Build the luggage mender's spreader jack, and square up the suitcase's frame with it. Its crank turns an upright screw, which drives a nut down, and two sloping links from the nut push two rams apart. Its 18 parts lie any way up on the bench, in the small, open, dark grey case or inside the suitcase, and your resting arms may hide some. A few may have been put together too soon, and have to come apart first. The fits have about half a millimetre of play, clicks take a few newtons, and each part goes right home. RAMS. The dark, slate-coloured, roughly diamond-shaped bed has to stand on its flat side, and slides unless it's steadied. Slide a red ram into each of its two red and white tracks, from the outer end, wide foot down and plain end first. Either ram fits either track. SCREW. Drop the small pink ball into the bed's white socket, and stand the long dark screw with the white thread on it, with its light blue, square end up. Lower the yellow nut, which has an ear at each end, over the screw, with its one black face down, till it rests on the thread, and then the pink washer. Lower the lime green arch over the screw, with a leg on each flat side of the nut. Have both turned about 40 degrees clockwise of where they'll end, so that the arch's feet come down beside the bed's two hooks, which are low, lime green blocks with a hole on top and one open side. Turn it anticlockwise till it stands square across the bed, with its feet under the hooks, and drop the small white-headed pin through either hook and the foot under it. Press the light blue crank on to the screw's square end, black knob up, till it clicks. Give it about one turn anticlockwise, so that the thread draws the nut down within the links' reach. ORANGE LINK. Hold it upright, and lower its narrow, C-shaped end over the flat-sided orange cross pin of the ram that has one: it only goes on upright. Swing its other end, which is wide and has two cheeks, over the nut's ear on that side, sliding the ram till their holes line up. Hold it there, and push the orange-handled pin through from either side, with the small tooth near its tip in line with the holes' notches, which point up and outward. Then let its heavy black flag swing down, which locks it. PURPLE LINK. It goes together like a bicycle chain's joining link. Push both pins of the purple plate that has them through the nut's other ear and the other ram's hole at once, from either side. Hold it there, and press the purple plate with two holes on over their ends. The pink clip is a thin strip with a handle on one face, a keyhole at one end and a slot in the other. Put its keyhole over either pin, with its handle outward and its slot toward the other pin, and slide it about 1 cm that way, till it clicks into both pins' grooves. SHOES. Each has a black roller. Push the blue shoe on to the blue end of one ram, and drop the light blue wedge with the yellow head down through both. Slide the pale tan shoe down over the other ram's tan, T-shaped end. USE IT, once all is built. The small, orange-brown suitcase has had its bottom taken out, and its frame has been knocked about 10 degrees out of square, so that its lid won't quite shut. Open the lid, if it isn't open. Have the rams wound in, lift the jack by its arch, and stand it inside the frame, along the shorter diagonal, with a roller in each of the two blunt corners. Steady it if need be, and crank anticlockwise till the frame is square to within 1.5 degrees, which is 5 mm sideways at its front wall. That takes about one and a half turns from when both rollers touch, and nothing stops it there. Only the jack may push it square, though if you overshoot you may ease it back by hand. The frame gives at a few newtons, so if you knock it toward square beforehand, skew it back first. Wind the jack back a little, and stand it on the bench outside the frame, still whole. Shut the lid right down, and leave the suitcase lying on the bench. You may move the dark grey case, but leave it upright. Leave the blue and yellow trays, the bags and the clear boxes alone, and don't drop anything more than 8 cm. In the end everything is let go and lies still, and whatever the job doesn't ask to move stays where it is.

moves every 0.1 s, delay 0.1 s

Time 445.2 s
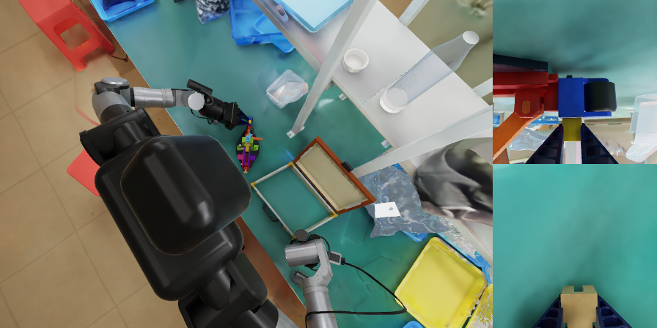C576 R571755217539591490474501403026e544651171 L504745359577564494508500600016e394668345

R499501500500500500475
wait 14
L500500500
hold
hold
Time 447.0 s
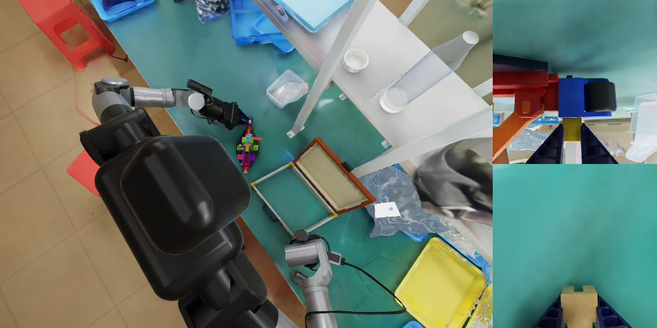C576 R571755217539591490474501403026e544651171 L504745359577564494508500600016e394668345

L500500500500500500514
L500500500500500500509
L502498501500500499505
L502497501
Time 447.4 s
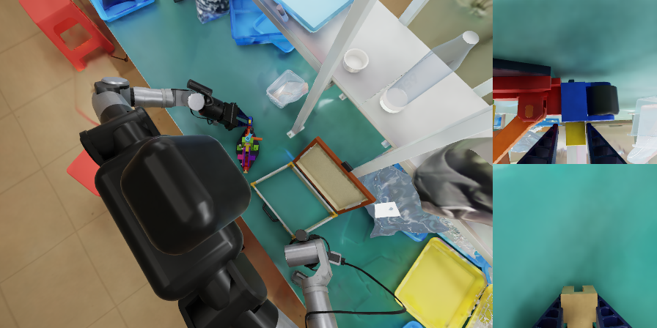C576 R571755217539591490474501403026e544651171 L503745358576564493508500600025e394668345

L502498502
L501498501
L498491501
L495485501
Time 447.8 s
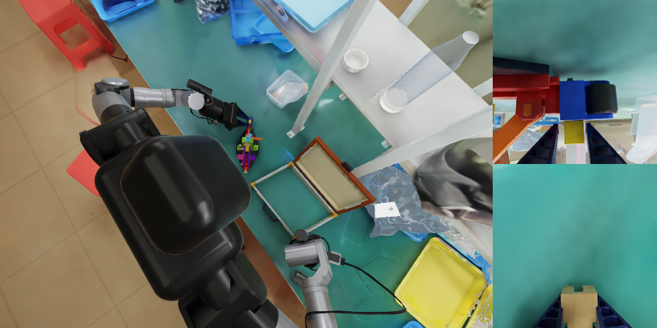C576 R571755217539591490474501403026e544651171 L503744358577564494508500600025e393667346

L493483501501500500509
L493483500501500500509
L496489499500500500506
L499496500
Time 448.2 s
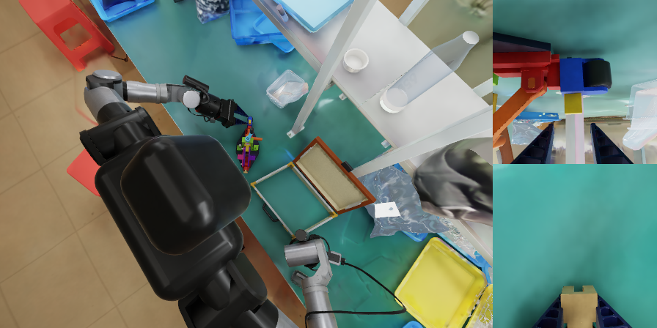C576 R571755217539591490474501403026e544651171 L500738359576564494507500600033e390662347

hold
hold
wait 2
L506492498499502499500e502499502
L521469491496506498500e508493511
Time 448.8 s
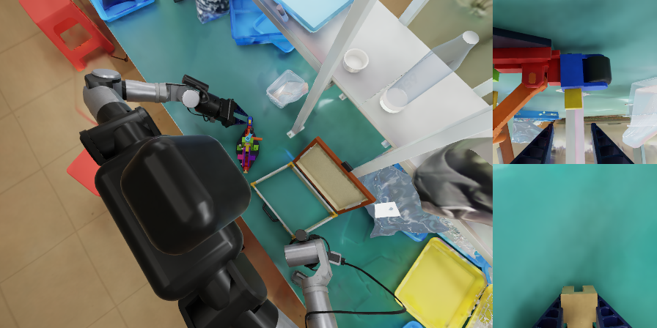C576 R571755217539591490474501403026e544651171 L501737358576564493508501600033e391660349

L537440482494511497500e516483522
L543417471494515498500e522474529
L534411462495518501500e524467530
L520416458498518505500e523463527
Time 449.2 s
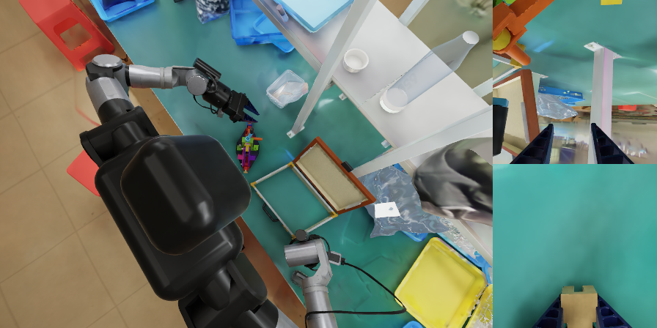C576 R571755217539591490474501403026e544651171 L514709347573562472527512596033e397652357

L505431462502515507500e519464521
L497449470504511507500e514470514
L495470481503507505500e508481508
L498487492502503501500e503492503
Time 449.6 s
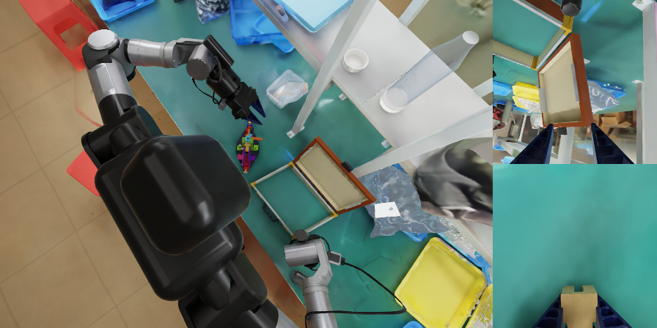C576 R571755217539591490474501403026e544651171 L514688335561570463540513591033e403641364

L500497498
hold
hold
hold
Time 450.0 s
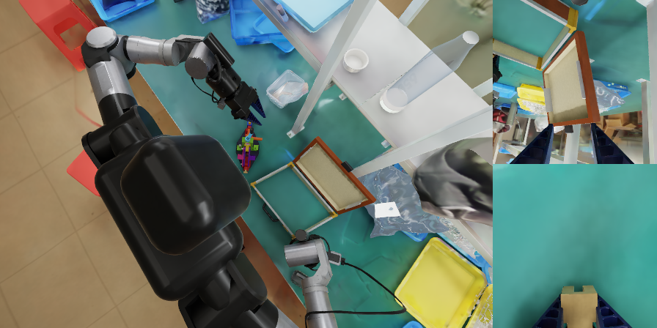C576 R571755217539591490474501403026e544651171 L514687335561570463540512591033e405640365

L499503498501501502500e503501501
L496511494503504506500e510503503
L493520490505508510500e520505506
L490527491508509514500e528506507
L488530495512510517500e535504508
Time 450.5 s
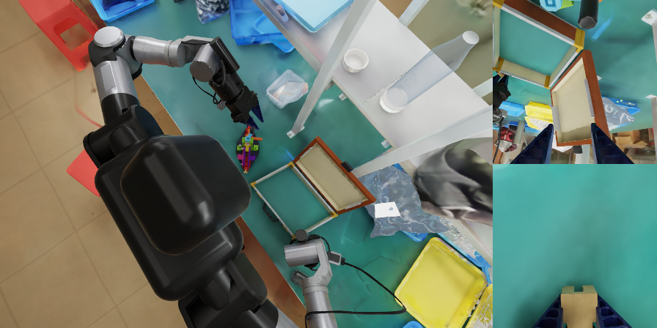C576 R571755217539591490474501403026e544651171 L511695332547581464546512588033e411641366

L487528501516510518500e540500508
L488523509518509518500e541496506
L490516515518507516500e538494504
L493509517516505511500e530493502
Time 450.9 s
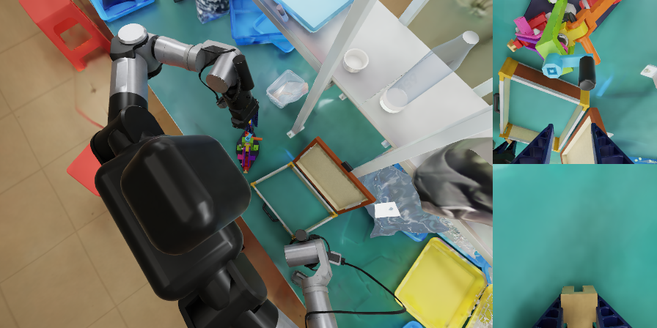C576 R571755217539591490474501403026e544651171 L506705335521596482555504584033e425640369

L496503512511503506500e518494501
L499501505504501503500e508497500
hold
hold
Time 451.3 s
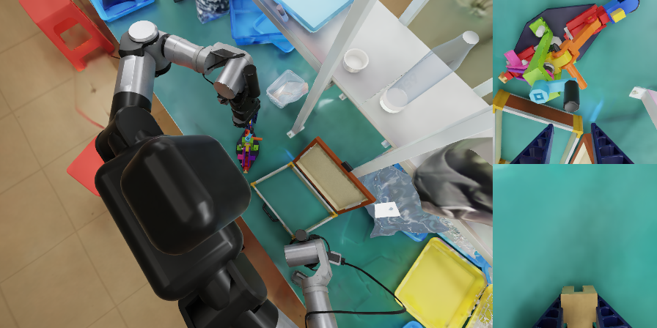C576 R571755217539591490474501403026e544651171 L505706338515598490557499582033e431639369

hold
hold
L499508499
L499514499
L499516499
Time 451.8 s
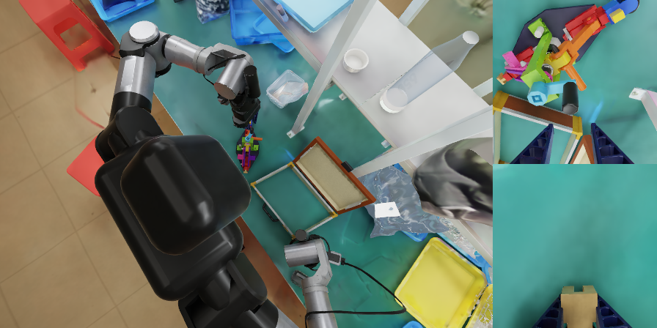C576 R571755217539591490474501403026e544651171 L505709338515598491557499582033e431640369

L500509500
L499508500
L500508499
L499509499
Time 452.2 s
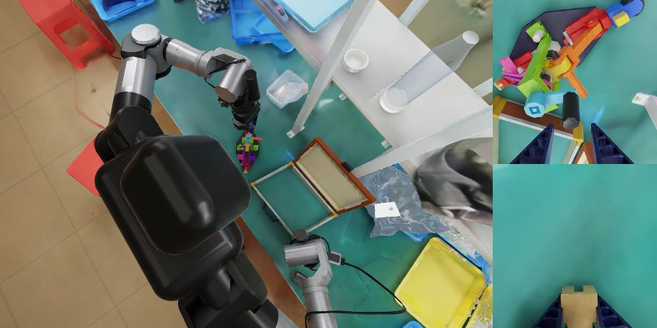C576 R571755217539591490474501403026e544651171 L505712338515598491557499582033e431642368

L500507500
L499506500
L499506499
L499506499
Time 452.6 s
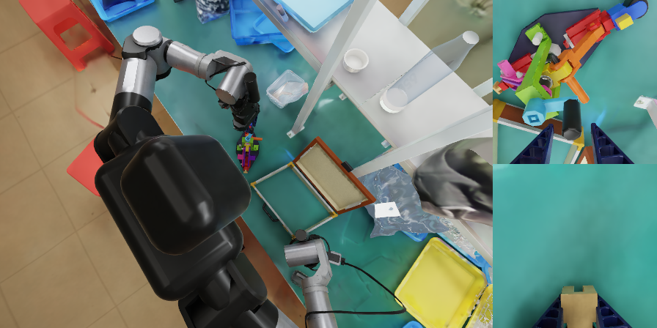C576 R571755217539591490474501403026e544651171 L505714338515598491557499582033e431643368

L500505499
L500503500500500500495
L500502500500500500495
L500501500500500500494
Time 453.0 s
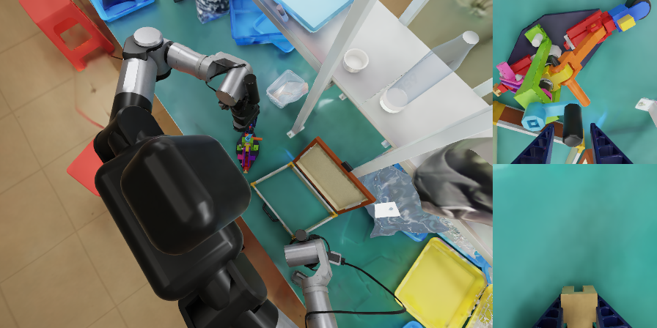C576 R571755217539591490474501403026e544651171 L505716338515598491557499582030e431643368

L500501500500500500494
L500501500500500500494
L500501500500500500494
L500501500500500500494
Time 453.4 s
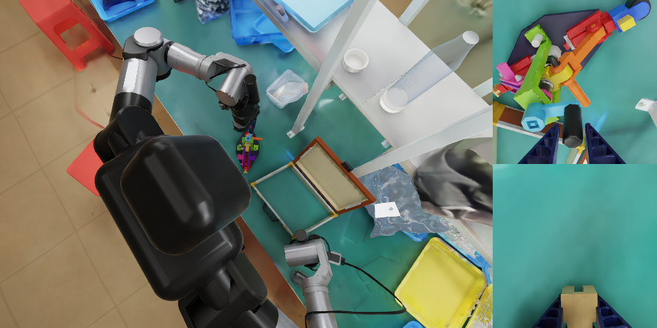C576 R571755217539591490474501403026e544651171 L505716338515598491557499582022e431644368

L500500500500500500494
L500500500500500500494
L500500500500500500494
L500500500500500500494
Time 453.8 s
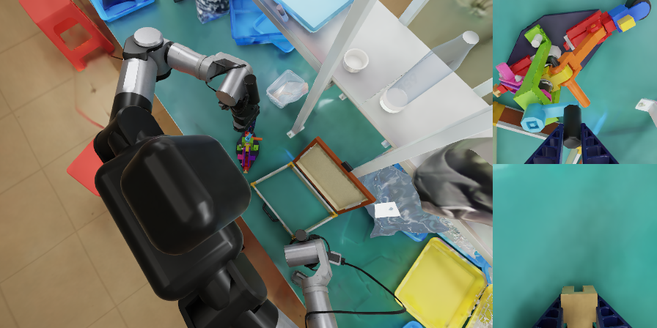C576 R571755217539591490474501403026e544651171 L505716338515598491557499582016e431644368

L500500500500500500495
L500500500500500500495
L500500500500500500507
hold
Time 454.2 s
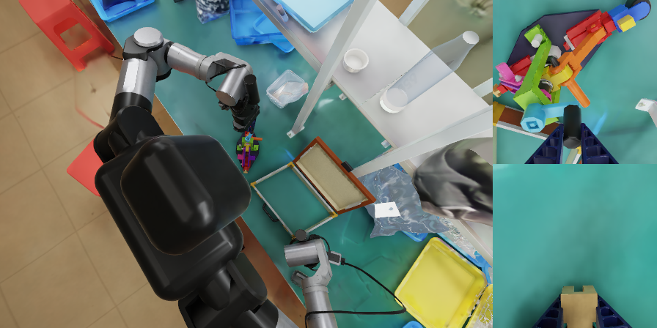C576 R571755217539591490474501403026e544651171 L505716338515598491557499582016e431644368

hold
hold
L507500498
L515501496
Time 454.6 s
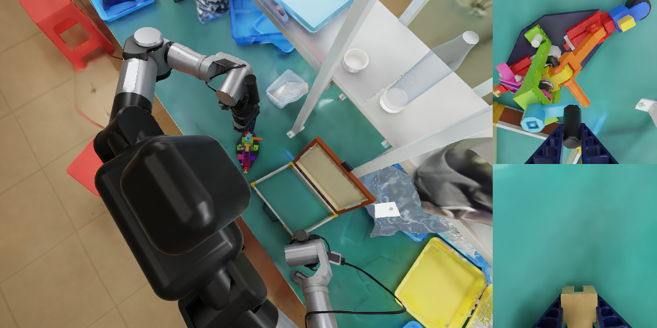C576 R571755217539591490474501403026e544651171 L506716337515598491557499582016e432644368

L514501491
L510500487
L505500483
L502500480
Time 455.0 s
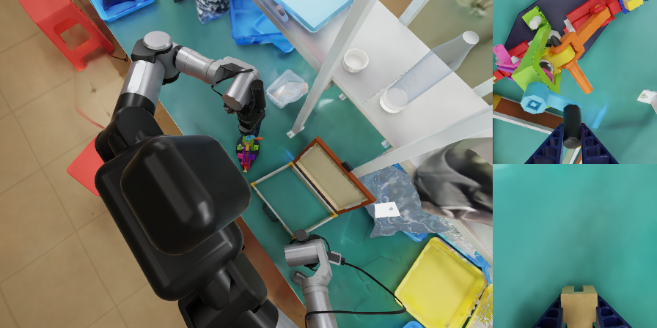C576 R571755217539591490474501403026e544651171 L510716332515598491556499583016e437646367

L498500480
L495500480
L490500483
L487500485
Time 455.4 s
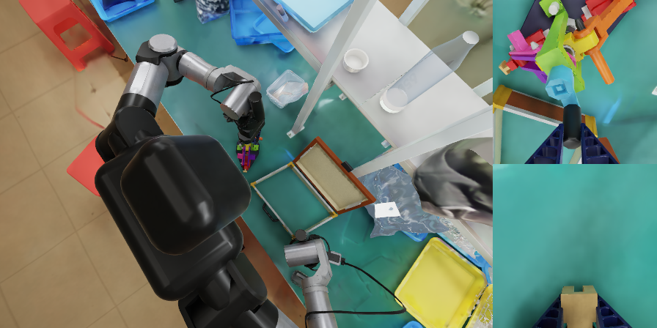C576 R571755217539591490474501403026e544651171 L508716325515598491557499582016e439648366

L483500489
L482500491
L481500495
L480500498
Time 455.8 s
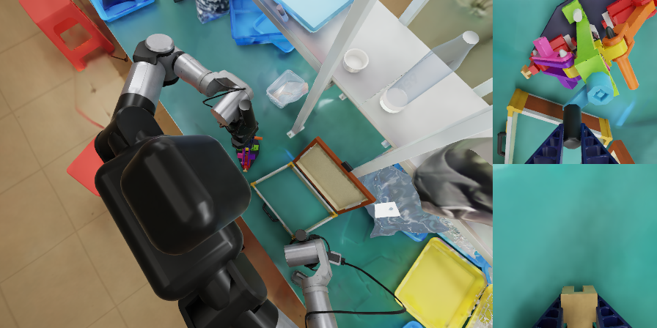C576 R571755217539591490474501403026e544651171 L502716321515598491557499582016e435647367

L480500504
L481500506
L483500510
L485500512
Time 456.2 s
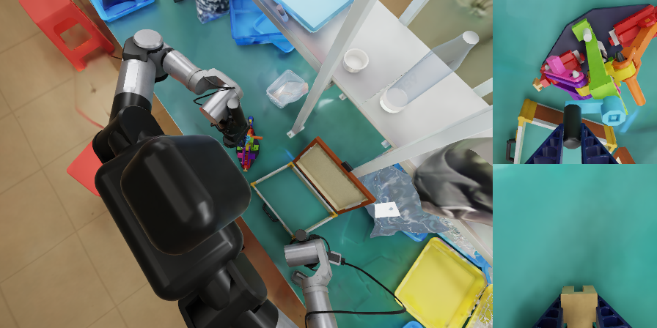C576 R571755217539591490474501403026e544651171 L495716324515598491557499582016e427644368

L488500516
L491500517
L496500520
L499500520
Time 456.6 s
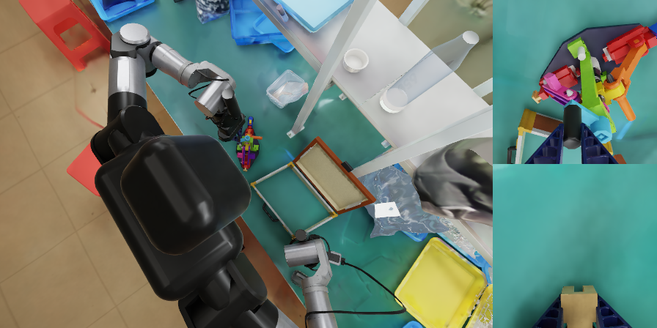C576 R571755217539591490474501403026e544651171 L491716330515598490558499582016e421640368

L500500513
L503500510
L505500510
L506500511
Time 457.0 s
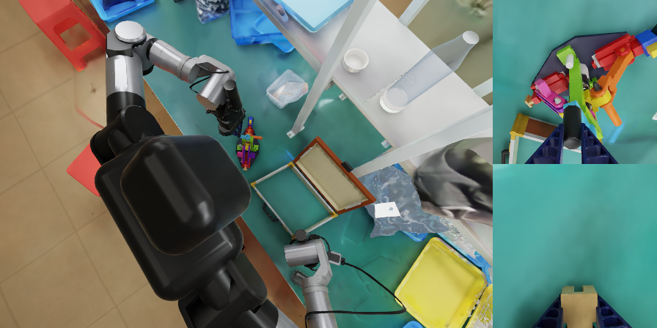C576 R571755217539591490474501403026e544651171 L492716335515598490557500582016e420639369

L504500507
L505500505
L506499504
L506499504
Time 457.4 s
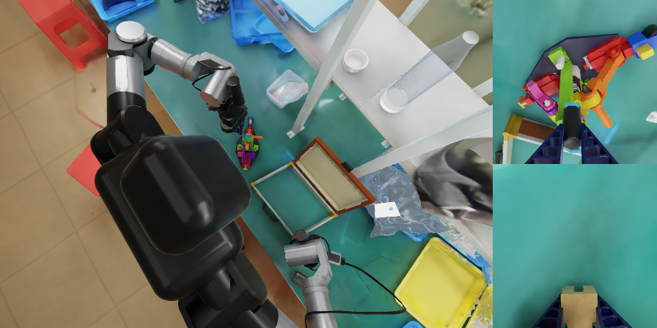C576 R571755217539591490474501403026e544651171 L494716337514599491557500582016e421639369

L505499504
L505500503
L505500503
L504499503
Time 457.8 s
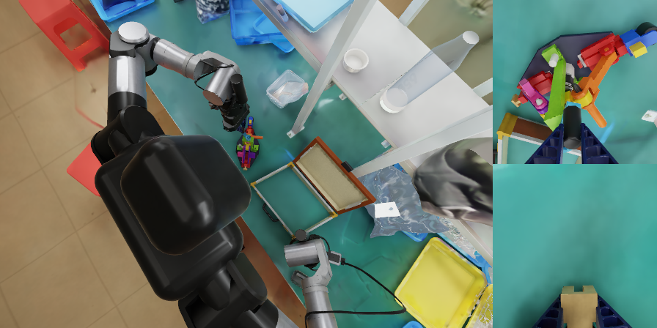C576 R571755217539591490474501403026e544651171 L496716338515598491557499582016e422640369

L502499501
hold
hold
hold
L500500500500500500514
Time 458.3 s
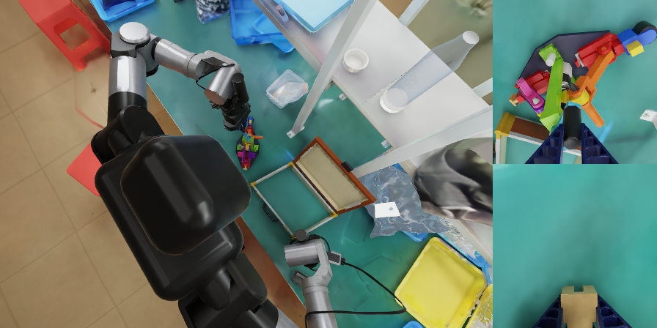C576 R571755217539591490474501403026e544651171 L496716339515598491557499582016e422640369

L500500500500500500514
L500500500500500500509
hold
hold
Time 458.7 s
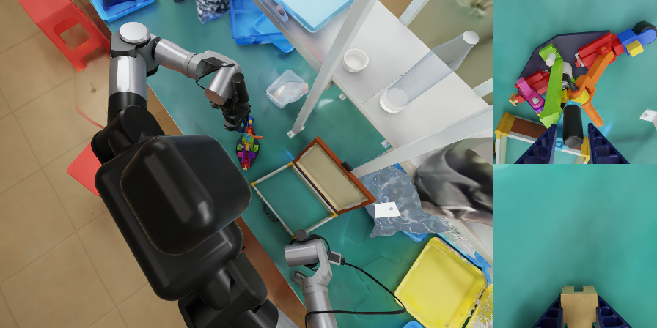C576 R571755217539591490474501403026e544651171 L496716339515598491557499582028e422639369

hold
L500489501
L499479501
L495475509
L490478514
L484485522
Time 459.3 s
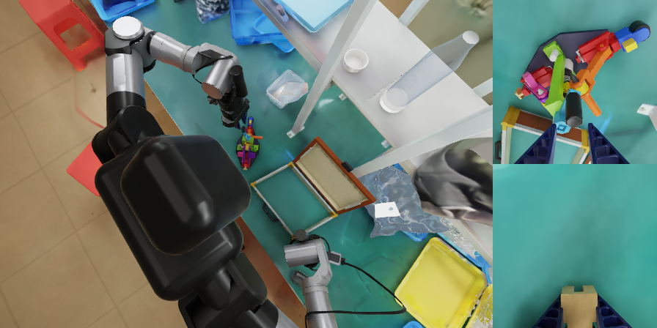C576 R571755217539591490474501403026e544651171 L494708341514599490557500582028e419633369

L480492526
L479495527
L479495527
L478495529
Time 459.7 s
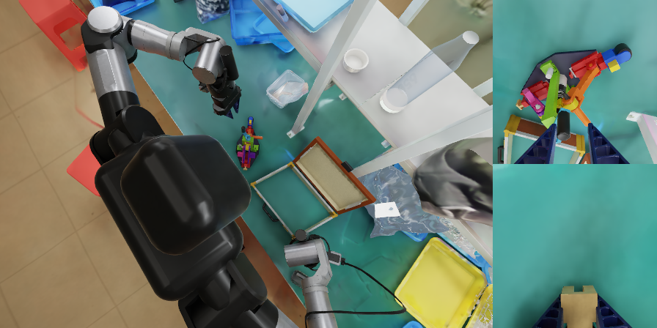C576 R571755217539591490474501403026e544651171 L486705351515598490558500582028e410624367

L478495528
L478495528
L478495528
L480495527
